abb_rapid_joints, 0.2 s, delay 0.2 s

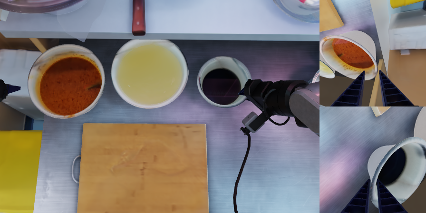R joints -75 -72 88 -83 71 -36 -38, 479 -247 71, 23 37 -90, 49 76 44, 16. L joints -71 92 -78 -77 -52 -56 109, 453 393 180, 25 -31 -92, 23 94 -26, 32. Camera 195 -4 973, 26 1 -97, 2 -100 0
T_ROB_R: MoveAbsJ [-74.8,-71.6,87.9,-83.5,70.6,-35.9,-37.7], vmax, fine, tool0;
T_ROB_R: g_MoveTo 16.2;
T_ROB_L: MoveAbsJ [-71.1,91.5,-77.5,-76.8,-52.1,-55.7,108.8], vmax, fine, tool0;
T_ROB_L: g_MoveTo 31.5;

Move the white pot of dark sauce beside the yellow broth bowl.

T_ROB_R: MoveAbsJ [-74.7,-71.4,87.8,-83.0,70.4,-35.9,-38.1], vmax, fine, tool0;
T_ROB_R: g_MoveTo 35.8;
T_ROB_L: g_MoveTo 32.3;
